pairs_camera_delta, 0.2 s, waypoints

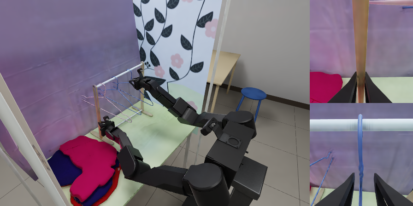R -160 -155 1227, -81 -24 54, 58 -46 67, 33. L -367 136 1177, -76 -36 54, 65 -43 63, 12. Base. Camera 942, 0 -83 -56

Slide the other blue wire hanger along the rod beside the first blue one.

R: position x=+4 y=-2 z=+3 rotation rx=-0.1 ry=-0.2 rz=-0.1 grip=+1 | L: position x=+0 y=+0 z=+0 rotation rx=-0.1 ry=+0.1 rz=+0.2 grip=-12 | base forward=+0 left=+0 turn_left=+0.0
